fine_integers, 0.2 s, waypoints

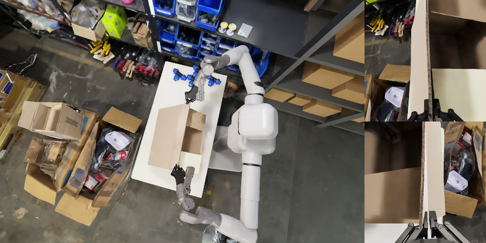R 383 -139 492, 32 61 -72, 91 0 41, 3. L 393 251 492, 28 -73 -62, -91 0 -41, 3. Camera 369 239 1588, 3 -23 -97, -99 -14 0
38334,-13935,49247,-18037,-20981,-10866,341,39316,25148,49184,16657,-20042,11899,348

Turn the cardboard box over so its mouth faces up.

39772,-13995,49028,-18064,-21033,-11050,0,40447,25095,48764,16591,-20074,11993,0
